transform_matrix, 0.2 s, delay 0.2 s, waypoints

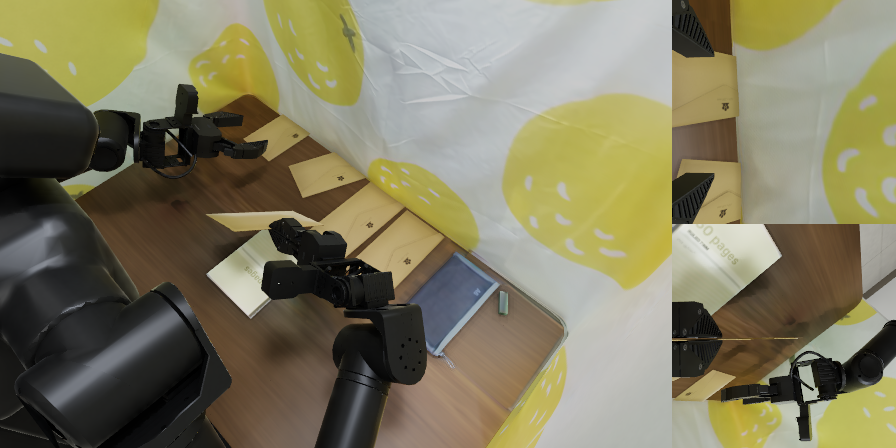R 307 -66 142, 9 88 -47, 61 32 73, 2. L 487 200 83, 89 -18 -42, -17 -98 7, 107. Camera 57 -451 838, 40 38 -84, 68 -73 -1
right matrix: -0.789 0.607 0.094 0.307 0.353 0.323 0.878 -0.066 0.502 0.727 -0.469 0.142; gripper: 0.002
left matrix: 0.428 -0.166 0.888 0.487 -0.008 -0.984 -0.180 0.200 0.904 0.070 -0.422 0.083; gripper: 0.107

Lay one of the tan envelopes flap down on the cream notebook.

right matrix: -0.985 0.071 0.159 0.267 0.169 0.596 0.785 -0.073 -0.040 0.800 -0.599 0.092; gripper: 0.000
left matrix: 0.661 -0.056 0.748 0.560 -0.003 -0.997 -0.073 0.234 0.750 0.046 -0.659 0.036; gripper: 0.108
